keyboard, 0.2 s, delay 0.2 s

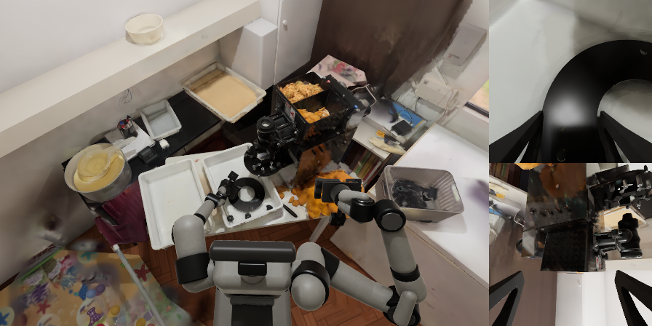R 270 763 417, 5 63 77, -100 2 5, 89. L -78 1291 686, 47 65 60, 79 0 -62, 55. Camera 1324, -2 84 54, 100 2 0

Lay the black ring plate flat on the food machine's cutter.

L> r17 w1 x41
